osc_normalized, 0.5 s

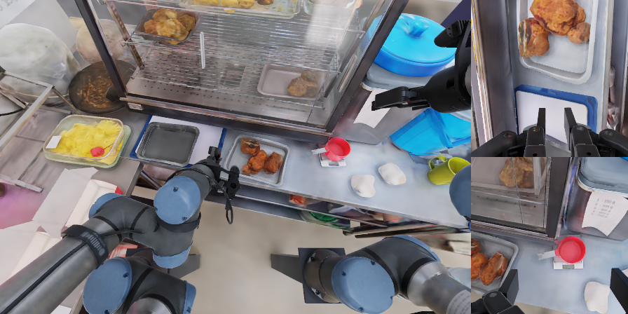R 375 -364 416, 47 -1 -88, 0 -100 1, 87. L 336 60 183, 60 -16 -78, -76 18 -62, 20. Camera 75 2 767, 43 0 -90, 0 -100 0

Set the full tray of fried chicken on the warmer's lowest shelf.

[0.000, 0.000, 0.000, 0.000, 0.000, 0.000, -1.00, -0.188, -0.629, -0.489, 0.027, 0.008, -0.075, 0.55]
